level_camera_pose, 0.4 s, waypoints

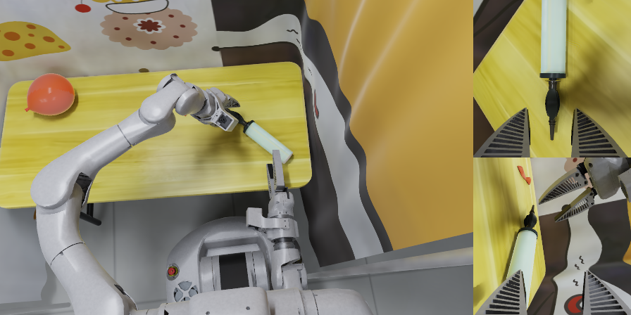R 91 1125 348, -8 14 99, 13 -98 15, 82. L -39 1135 507, 32 91 27, -59 41 -70, 62. Camera 1231, -1 95 31, 100 1 0
R523781337492514599513402515082 L490784377532591527441541430062

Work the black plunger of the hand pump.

L493792378532591526441541430062
